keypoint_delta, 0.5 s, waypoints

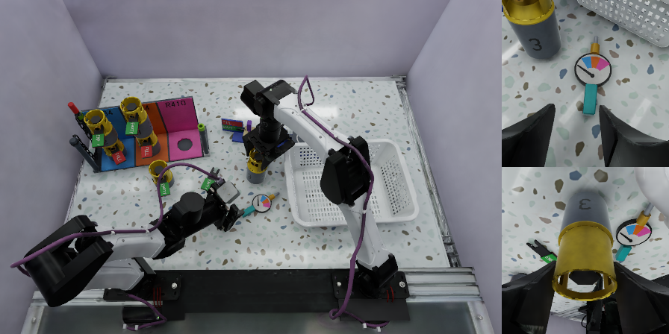R 23 855 505, -2 100 0, 65 1 -76, 56. L -42 898 376, 73 36 58, 63 -1 -78, 50. Camera 967, 0 87 49, 100 0 0

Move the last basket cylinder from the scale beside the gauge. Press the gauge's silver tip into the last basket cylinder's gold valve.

R496506499510501488494499510 L459491533472516544438517524
